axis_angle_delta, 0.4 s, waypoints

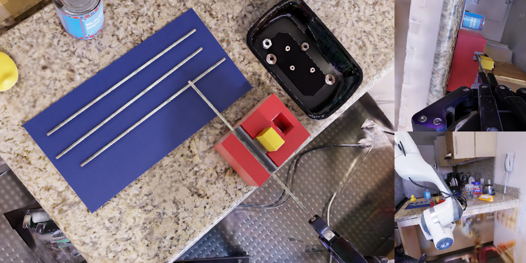R 361 -142 47, 74 67 0, -13 15 98, 6. Camera 455 200 708, 10 -19 -98, -2 -98 19

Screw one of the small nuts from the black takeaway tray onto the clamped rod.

position: 0.1 0.3 0.1; rotation: 0.81 0.25 0.54 0.4; gripper: 0.0
